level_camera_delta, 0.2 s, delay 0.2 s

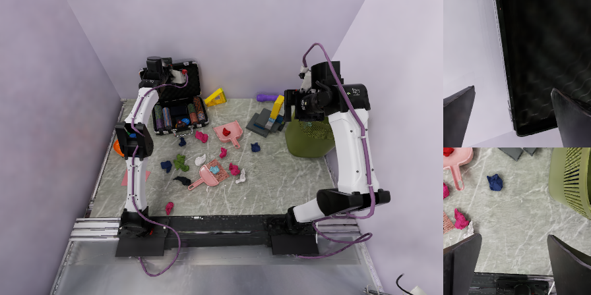R 276 519 444, -4 79 61, 100 1 6, 75. L -300 612 824, -1 35 94, 3 94 -35, 88. Camera 858, 2 86 52, 100 -2 0

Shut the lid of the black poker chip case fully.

R459526469496497498501 L498505506501503501501
